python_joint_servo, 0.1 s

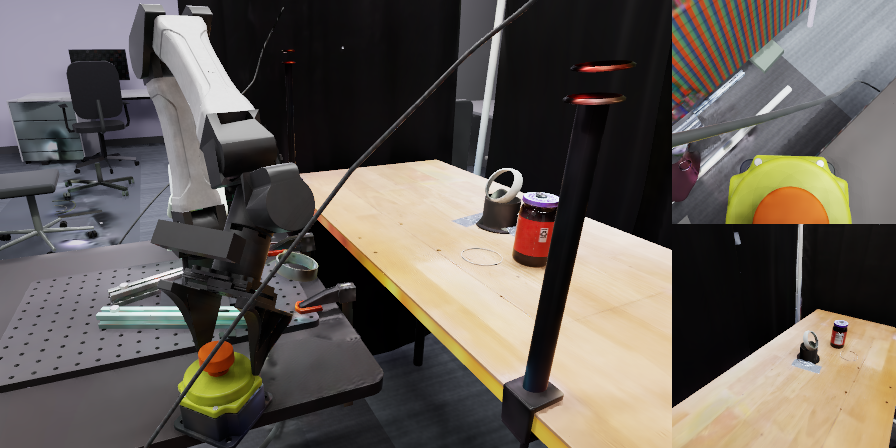R joints -71 76 39 -31 32 52, 24 -256 51, -40 -47 -79, -77 64 1, 70. Camera 8 -718 398, 28 89 -37, 95 -30 0
arm.servo_j([-1.242, 1.327, 0.675, -0.540, 0.557, 0.916])
arm.gripper.move(0.070)

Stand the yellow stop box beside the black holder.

arm.servo_j([-1.233, 1.292, 0.721, -0.632, 0.557, 0.929])
arm.gripper.move(0.056)
